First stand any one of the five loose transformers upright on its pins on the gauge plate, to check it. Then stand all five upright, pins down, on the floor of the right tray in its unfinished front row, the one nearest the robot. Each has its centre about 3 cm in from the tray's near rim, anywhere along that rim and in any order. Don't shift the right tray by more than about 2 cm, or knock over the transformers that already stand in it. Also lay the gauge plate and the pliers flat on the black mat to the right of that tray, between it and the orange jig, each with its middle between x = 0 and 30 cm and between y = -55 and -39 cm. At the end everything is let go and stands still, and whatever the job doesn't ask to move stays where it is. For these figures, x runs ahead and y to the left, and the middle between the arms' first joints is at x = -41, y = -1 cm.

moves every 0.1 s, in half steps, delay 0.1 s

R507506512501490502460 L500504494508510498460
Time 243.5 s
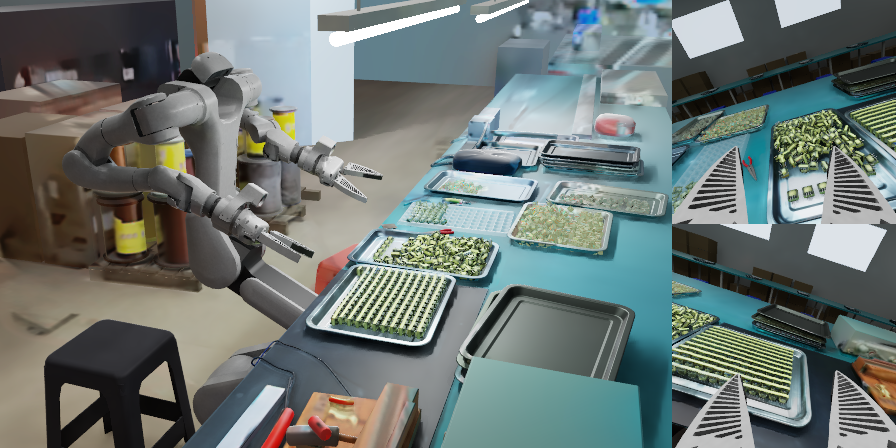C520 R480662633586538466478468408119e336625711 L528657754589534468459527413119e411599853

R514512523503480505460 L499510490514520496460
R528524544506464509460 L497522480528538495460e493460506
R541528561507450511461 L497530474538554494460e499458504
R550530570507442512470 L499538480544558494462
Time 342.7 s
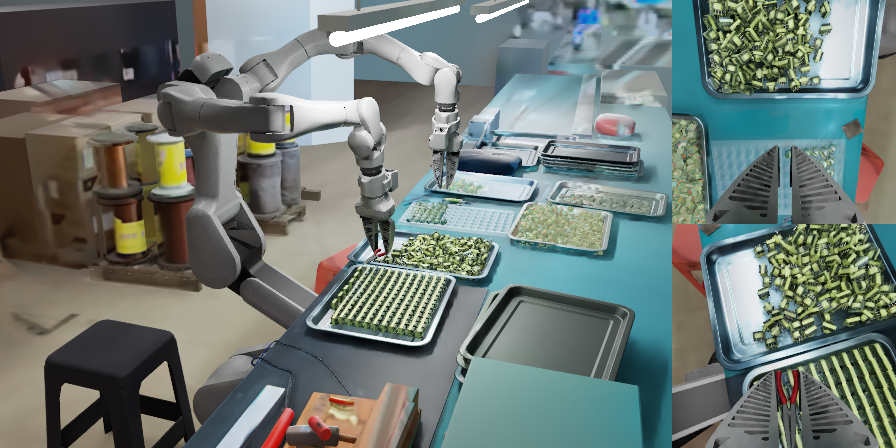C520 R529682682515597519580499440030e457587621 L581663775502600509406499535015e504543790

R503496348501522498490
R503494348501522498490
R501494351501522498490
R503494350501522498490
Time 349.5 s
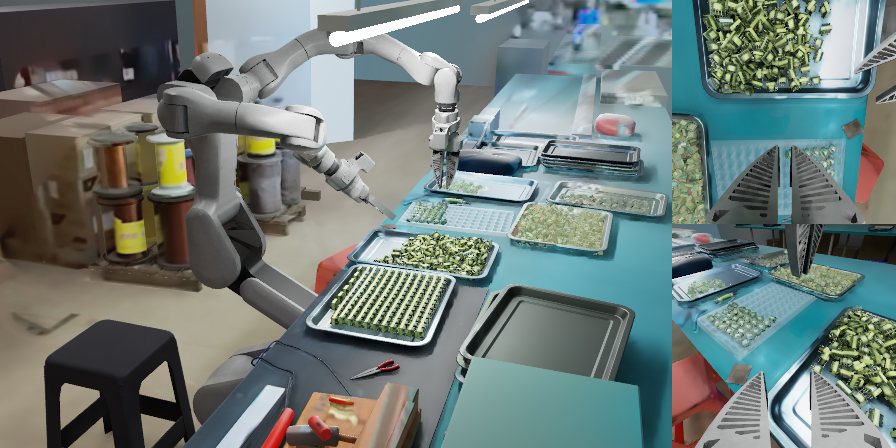C520 R541681773571565526535498407060e473603667 L581663775502600509406499535015e504543790

R503540619504498493500
R504560592
R505552557
R497544534
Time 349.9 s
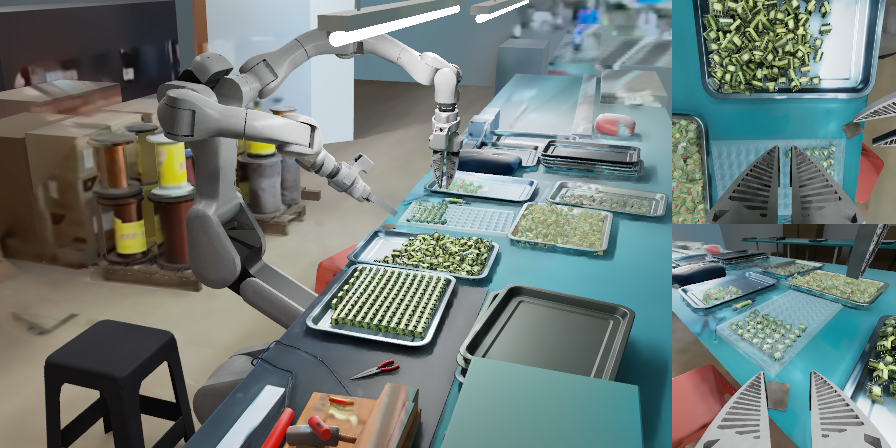C520 R544689791574562527536498407060e469613685 L581663775502600509406499535015e504543790

R494526516
R494514508
R497502505
R499500504
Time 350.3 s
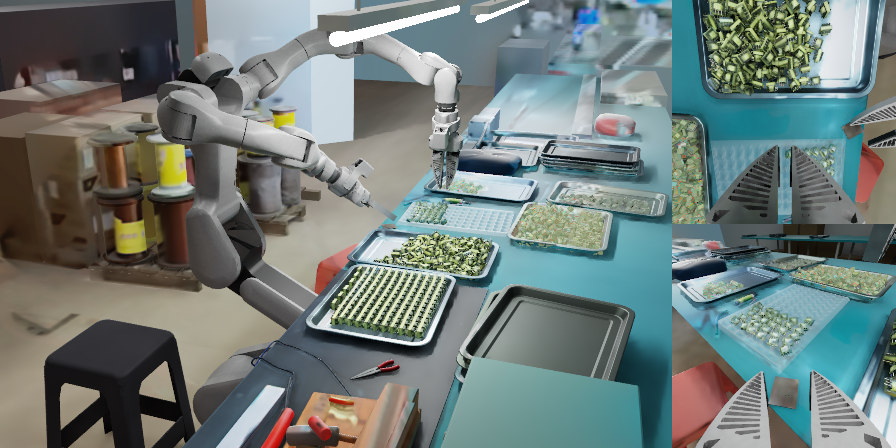C520 R543693793573563527536499407060e465619687 L581663775502600509406499535015e504543790

hold
hold
R500518508
R501538512
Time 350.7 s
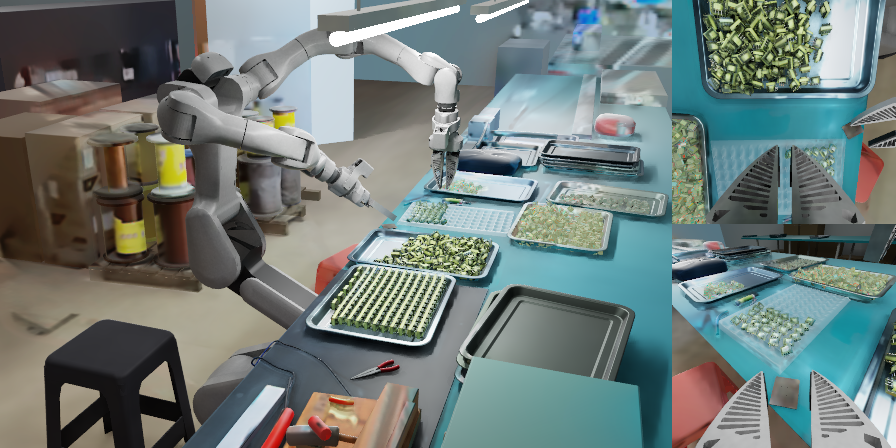C520 R543693794573562528536499407060e465620688 L581663775502600509406499535015e504543790

R496544507
R493538504
R498522501
R498518499
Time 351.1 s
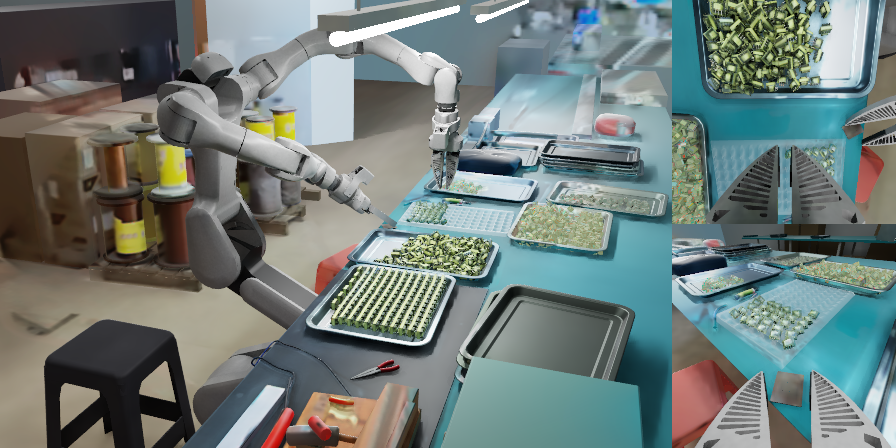C520 R543700795573562528536499407060e460628690 L581663775502600509406499535015e504543790

R499510498
R501506498e492512500
Re492512500
R498506499
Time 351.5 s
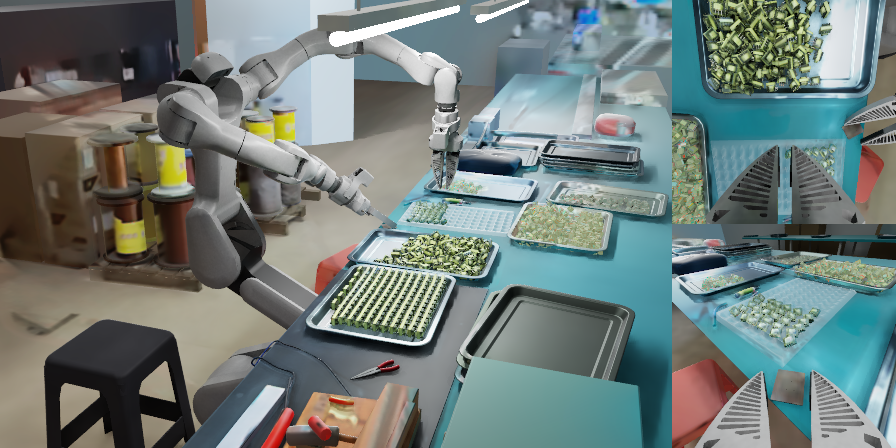C520 R544700795573562528537499407060e459629690 L581663775502600509406499535015e504543790

R499504498
hold
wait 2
R499502498500500500495
R499502498500500500495
